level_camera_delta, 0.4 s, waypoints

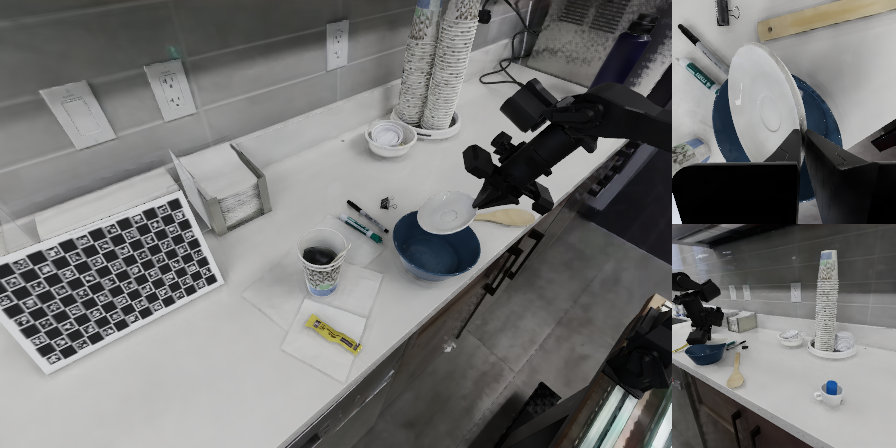R 290 441 476, -43 90 8, 89 44 -15, 2. Camera 575, 1 73 69, 100 -2 0

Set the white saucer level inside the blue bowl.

R474551464498485497498
